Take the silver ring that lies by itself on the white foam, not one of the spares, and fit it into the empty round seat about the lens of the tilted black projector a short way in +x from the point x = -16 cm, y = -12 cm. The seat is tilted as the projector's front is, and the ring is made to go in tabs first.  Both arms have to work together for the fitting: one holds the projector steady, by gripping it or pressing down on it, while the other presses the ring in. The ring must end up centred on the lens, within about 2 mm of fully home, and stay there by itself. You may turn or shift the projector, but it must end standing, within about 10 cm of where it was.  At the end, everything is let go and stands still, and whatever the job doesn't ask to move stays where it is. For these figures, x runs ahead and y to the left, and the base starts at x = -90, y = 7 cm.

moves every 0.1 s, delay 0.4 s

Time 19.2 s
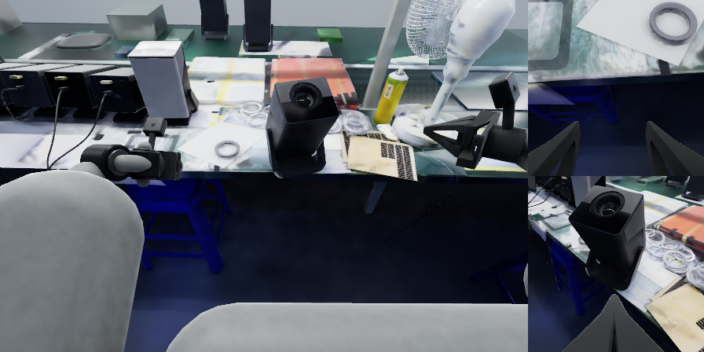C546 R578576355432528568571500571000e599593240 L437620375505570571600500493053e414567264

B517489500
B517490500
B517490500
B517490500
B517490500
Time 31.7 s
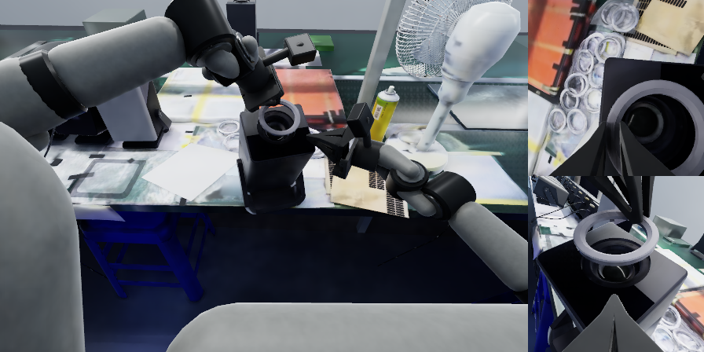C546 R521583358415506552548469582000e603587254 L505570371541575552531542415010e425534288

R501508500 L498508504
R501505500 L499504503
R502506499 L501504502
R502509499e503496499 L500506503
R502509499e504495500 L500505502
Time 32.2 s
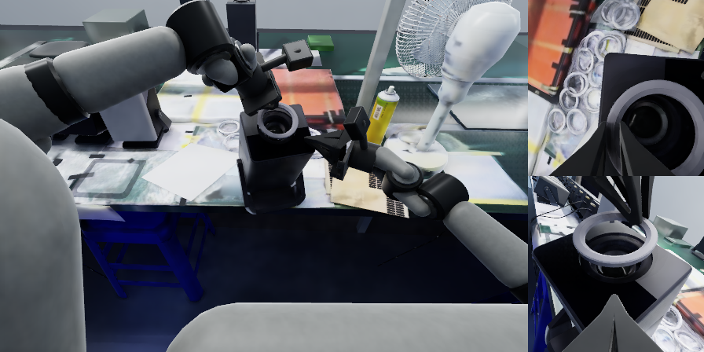C546 R520585359414506551546469583000e604586255 L503573372540575552531542415010e425535288

R501508500 L500503501
R501508500497501499500
R502508500497501499500
R502508500
R501508500
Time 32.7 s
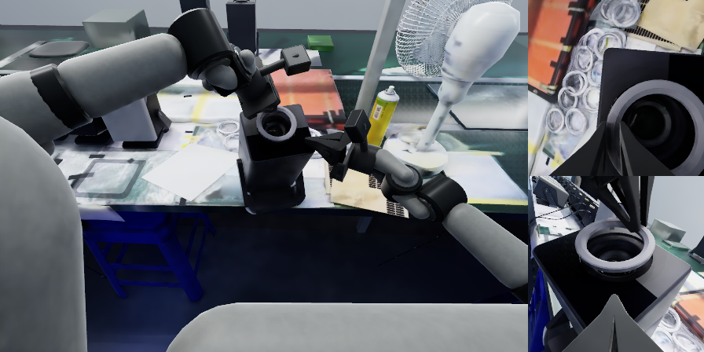C546 R520585359414504550547467582000e604585255 L503575373540575552531542415010e425536288

R501507500
R501507500
R501507500
R501507500 L500500500
R501507500 L501501501
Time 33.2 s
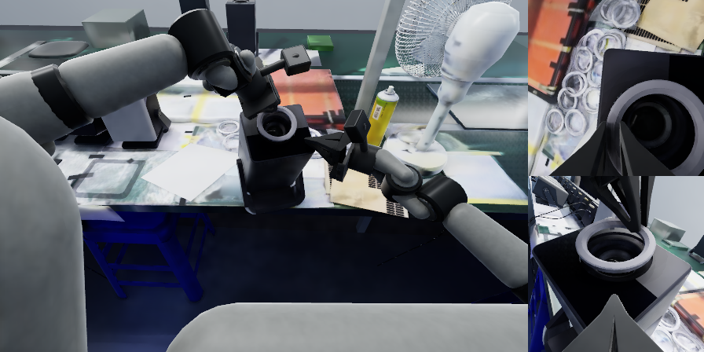C546 R520585359414504551547467582000e604585255 L504575373541575552532542415010e425536288

R501507500 L500502501
R501507500 L500503501
R501507500 L499504501
R501507500 L499504501
R501507500 L500504501
R501507500 L500503500
R501507500 L500504500
R501507500 L498503501
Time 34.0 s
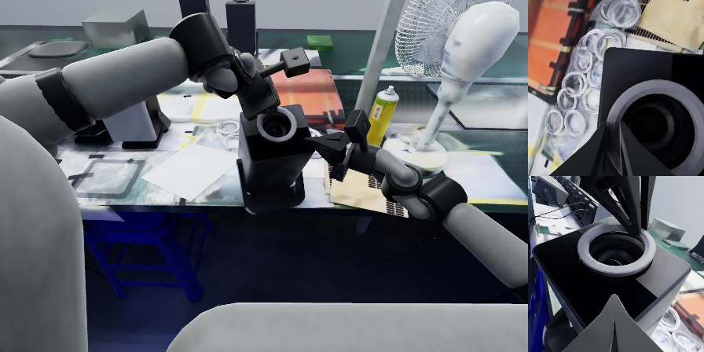C546 R520585359414504551547467582000e604585255 L503577374541575552532542415010e425537288

R501507500 L498503501
R501507500 L498503501
R501507500 L498504500
R501507500 L498503500
R501507500 L498503500
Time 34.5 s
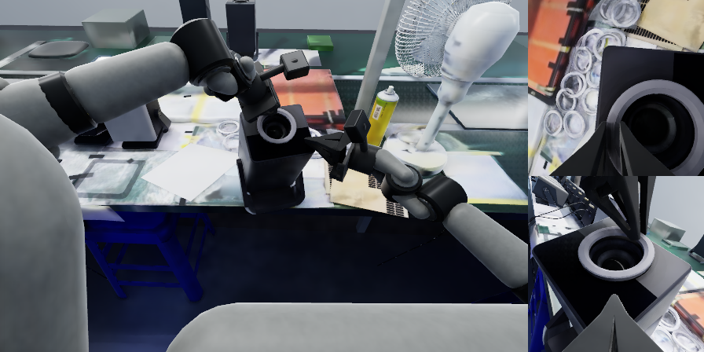C546 R520585359414504551547467582000e604585255 L504578374541575552531542415010e425537288

R501507500 L498503500
R501507500 L498503499
R501507500 L498503500
R501507500 L499502500
R501507500
R501507500
R501507500
R501507500 L500499500500501500516
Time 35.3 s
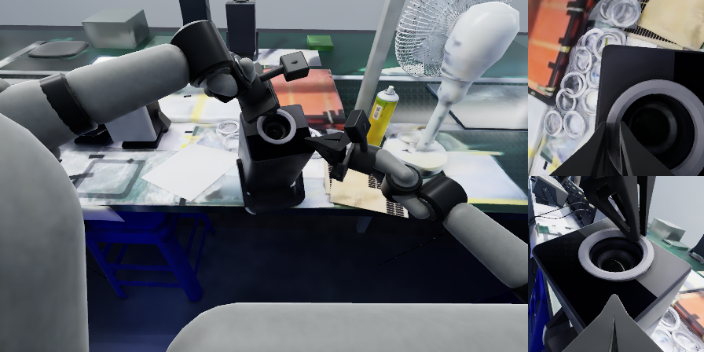C546 R520585359414504551547467582000e604585255 L504578375541575552531542415010e425537288

R501507500 L500498500500501500516
R501507500 L499492497499500500533
R501506500 L500483496500500500522
R501506500 L502482492500500500535
R501506500 L506480488501501499525
R501506500 L508487486501501499514
R501505500 L506493489
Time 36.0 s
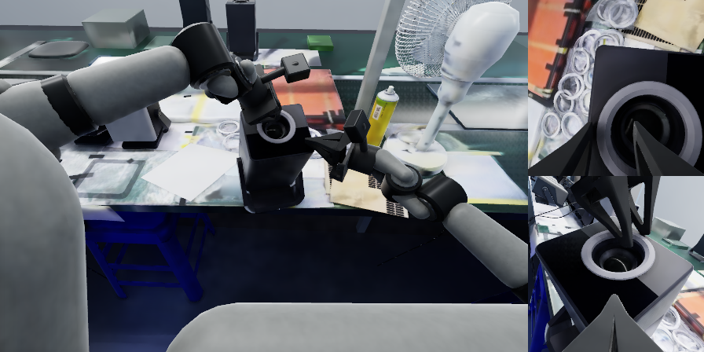C546 R520585359414505551547468582000e604585256 L504579374541576551531541414043e425537288

R501505500 L504496491
R501505500 L504496494
R501505500 L503497494
R501506500 L503498493500500499500
R501505500 L504499491
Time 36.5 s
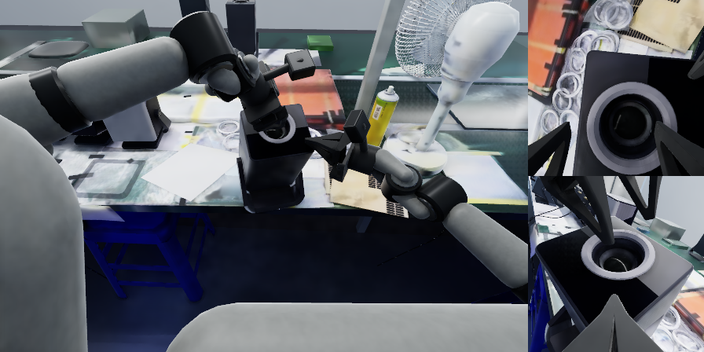C546 R520585359414505551547468582000e604585256 L506576369541575551531542414067e424536287

R501505500 L504499491
R501505500 L504498492
R501505500 L504497494
R501505500 L502496497e499493499
R501505500 L502495498e499493499
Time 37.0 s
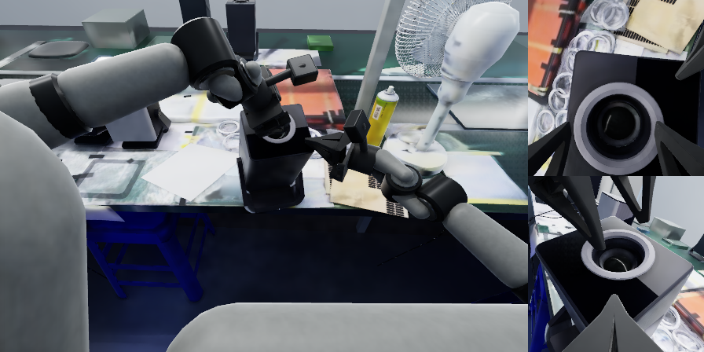C546 R520585359414505551547468582000e604585256 L506577366541575551532541415067e424537287

R501505500 L501494499
R501505500 L501491502
R501505500 L500492502
R501505500 L500493501
R501506500 L501495500
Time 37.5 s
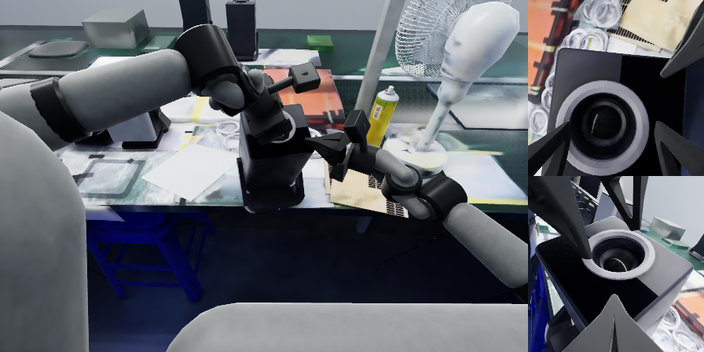C546 R520585359414505551547468582000e604585256 L507579364541576550531540414067e424537287

R501505500 L501497500
R501505500 L501498500
R501505500 L501498500
R501505500
R501505500
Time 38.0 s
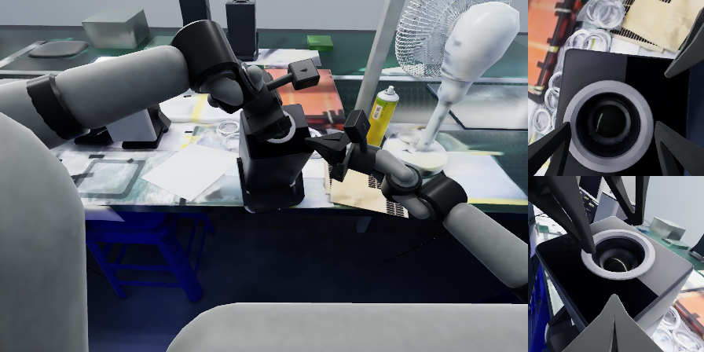C546 R520585359414505551547468582000e604585256 L506578365541576551531540414067e424536286

R501505500
R501505500
R501505500 L502504502499501499500
R501505500 L502508505
R501505500 L499508505
R501505500 L499509503
R501505500 L501511501
R501505500 L500511500
R501505500 L499511500
R501505500 L499510501
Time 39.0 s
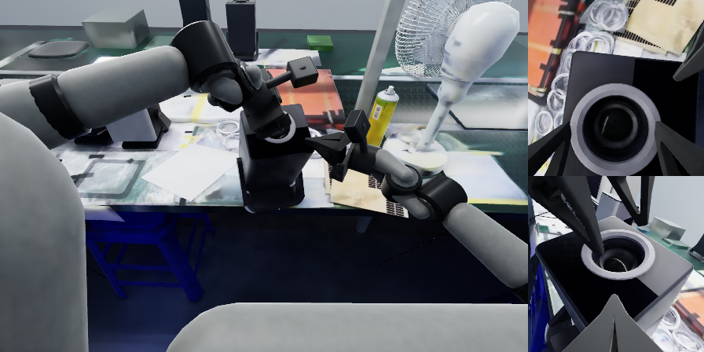C546 R520585359414505551547468582000e604585256 L507578367542575552532541415067e424537287

R501505500 L499510500
R501505500 L499510498
R501505500 L499508498
R501505500 L498510497
R501506500 L497510497
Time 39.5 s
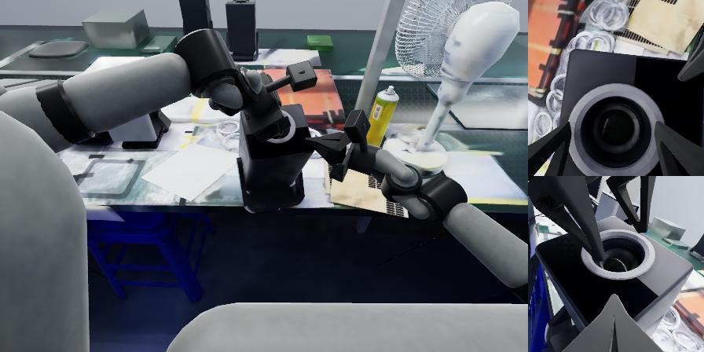C546 R520585359414505551547468582000e604585256 L507580367542575551532541414067e424538287

R501505500 L498508498
R501505500 L498509498
R501506500 L498508497
R501505500 L499508497
R501505500 L498508498
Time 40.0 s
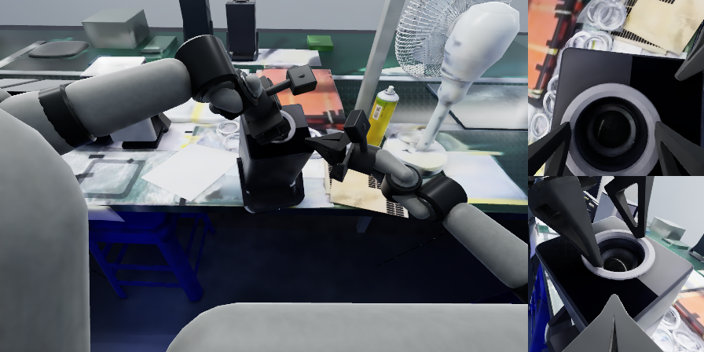C546 R520585359414505551547468582000e604585256 L507581367543574551532541414067e424539287

R501505500 L498508498
R501505500 L499507497
R501505500 L499507497
R501505500 L500504498
R501505500 L501501499
R501500499499500499500 L502492496499500500522
R501495498500500500500 L502484493499500500522
R503487494 L502478491499500500513
R504479490e515482497 L502473492
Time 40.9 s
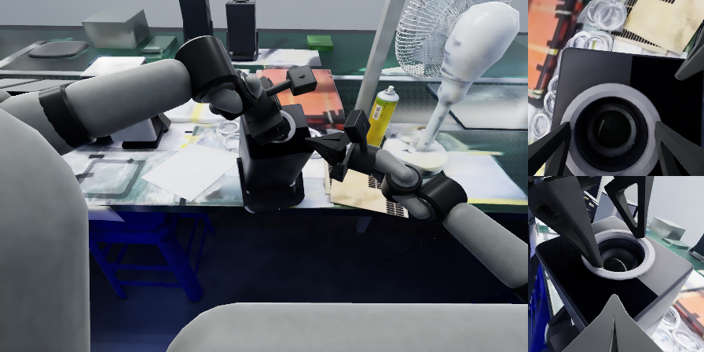C546 R520585359414505551547468582000e605585255 L507581367543574551531541414067e424538287

R509480489502500500540e518478495 L500477492
R512486490502500500540 L500482493
R512489492502500501540 L501485494
R505493493501499501540 L500490497e499487498
R504492495502499501540e508487499 L499494499e500488497
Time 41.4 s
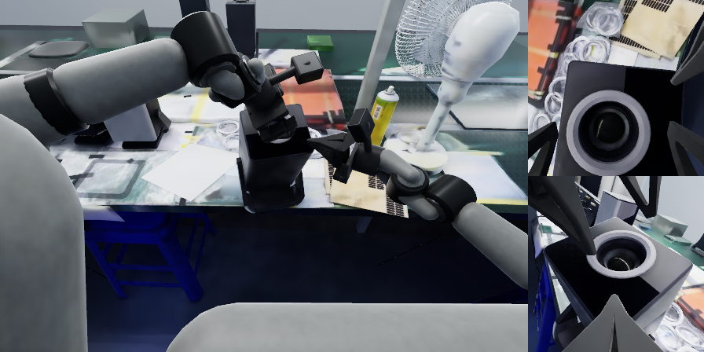C546 R523583356414507551547470583008e608581254 L508573363543575550531539414088e424535287

R504490495502499501534e509485500 L498498501
R505491495502499501518 L497500502
R504490495503499501506 L498501501
R504491494 L498501500
R504492494e508484499 L498501500
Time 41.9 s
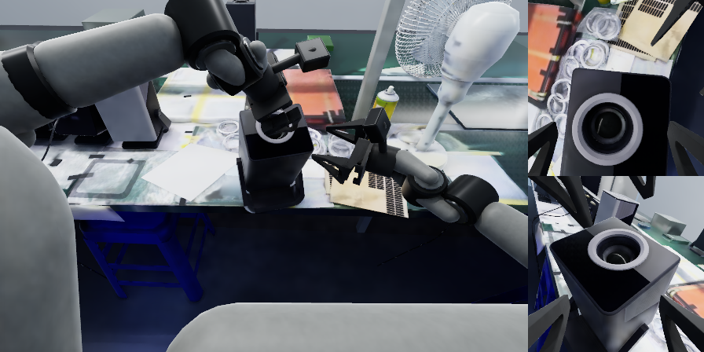C546 R528583353415508551547470583083e613575252 L509569361543575550531540413088e424531286

R502491496e507485502
R500492498 Le500493498
R498491499 Le500493498
R498491499 L499498501
R498491500 L500497501
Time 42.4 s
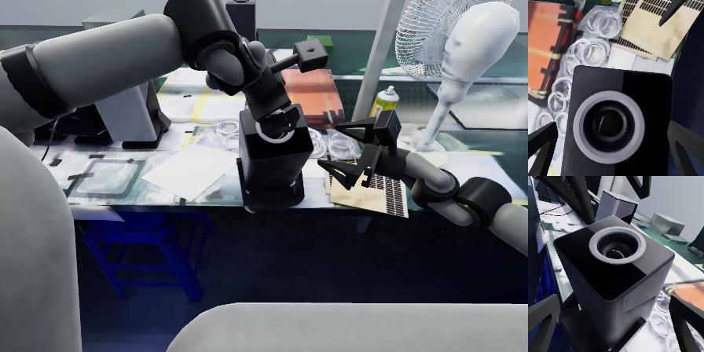C546 R531582351415508551547469583088e616570251 L508569361543575550531539413088e424530286

R498491500 L500497501
R498493500 L500497501
R499495499 L501498501
R499496499
R499497500
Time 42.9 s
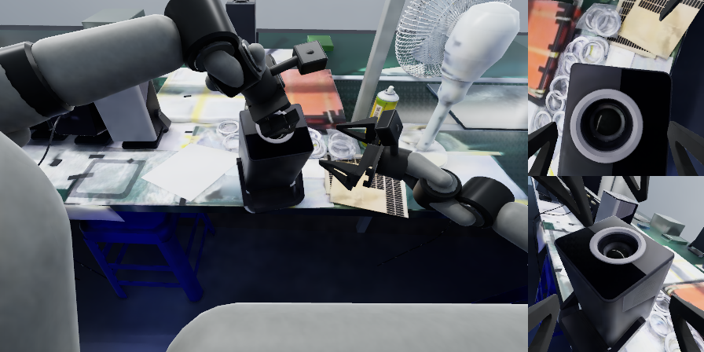C546 R531581351414507551547468582088e617568251 L508570361543576549531539413088e424529285

hold
hold
hold
hold
hold
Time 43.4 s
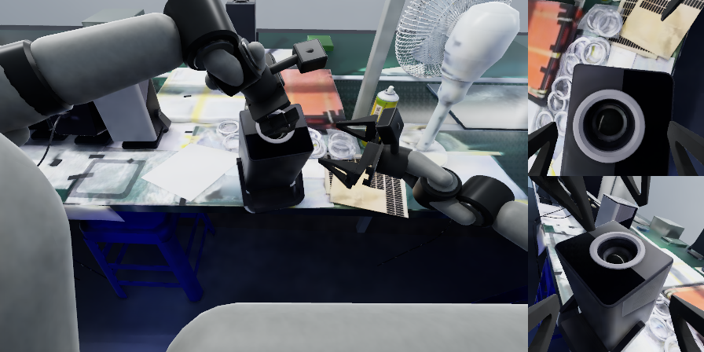C546 R530580351414506551547468582088e617568251 L508570362543576550531539413088e424529285

hold
hold
hold
hold
hold
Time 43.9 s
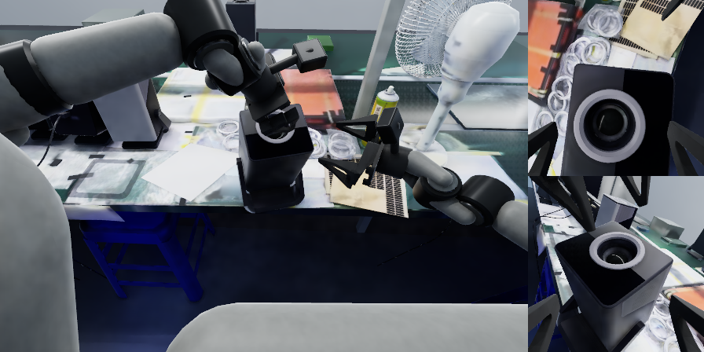C546 R530580351414506551547468582088e617568251 L508570362543576550531539414088e424529285

hold
hold
hold
hold
hold
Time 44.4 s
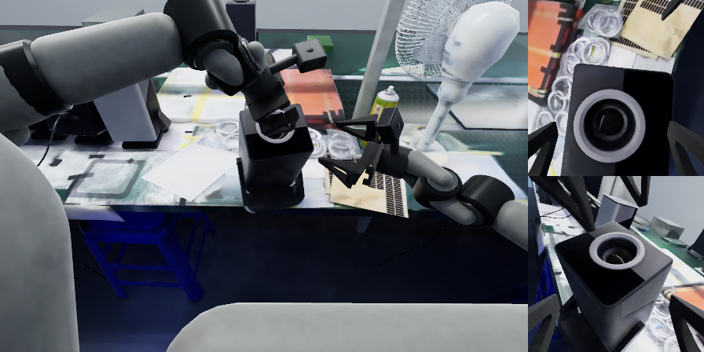C546 R530580351414506551547468582088e617568251 L508570362543576550531539413088e424529285

done
